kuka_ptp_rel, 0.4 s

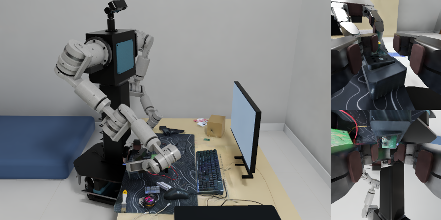R joints 144 -89 -16 -28 146 -124 -156, 259 -276 79, -54 71 -46, -80 -60 3, 51. L joints -72 -96 134 -74 -100 38 126, 207 -247 76, 14 -99 -6, -99 -14 -3, 44. Camera 940 -1678 962, -32 88 -34, 94 34 0

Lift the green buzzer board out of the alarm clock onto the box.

R: PTP_REL {A1 0.02, A2 -0.05, A3 0.05, A4 0.00, A5 0.05, A6 0.02, A7 0.05}
R: GRIP(50.5)
L: PTP_REL {A1 -0.20, A2 -0.17, A3 0.37, A4 -0.03, A5 0.20, A6 -0.41, A7 -0.35}
L: GRIP(43.4)
